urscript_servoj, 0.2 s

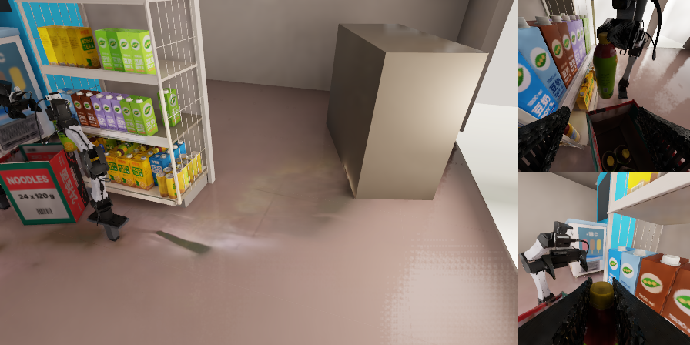R joints 64 65 84 -11 5 -3, 172 -102 540, 52 84 14, 85 -53 3, 30. L joints -52 85 115 -54 31 12, 162 69 485, 7 -94 -34, -100 -7 0, 94. Camera -907 -1571 1074, 80 27 -53, 32 -95 0
servoj([1.1228, 1.1272, 1.4656, -0.1927, 0.0960, -0.0473]) # right
rq_move(175) # right
servoj([-0.9141, 1.4752, 2.0157, -0.9364, 0.5488, 0.2141]) # left
rq_move(0) # left

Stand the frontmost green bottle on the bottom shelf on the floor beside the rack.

servoj([1.1442, 1.2125, 1.5164, -0.0837, 0.0759, -0.0242]) # right
rq_move(255) # right
servoj([-0.9300, 1.5496, 2.0491, -0.8872, 0.5924, 0.2062]) # left
